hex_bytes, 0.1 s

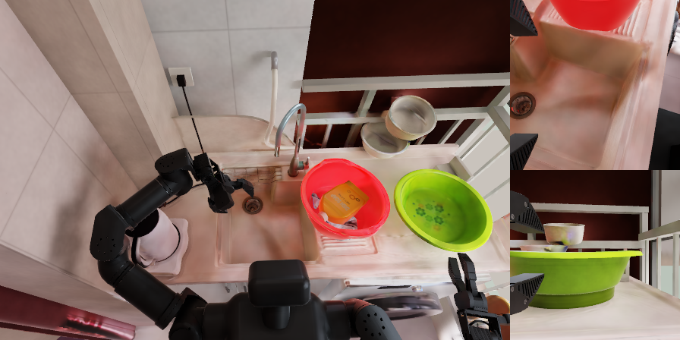R 720 1037 312, 11 0 99, 0 100 0, 52. L -66 938 483, 43 90 4, -84 42 -34, 108. Camera 1366, -1 83 56, 100 2 0

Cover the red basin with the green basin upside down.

7F07F289B8008008009B5800800800800800800006
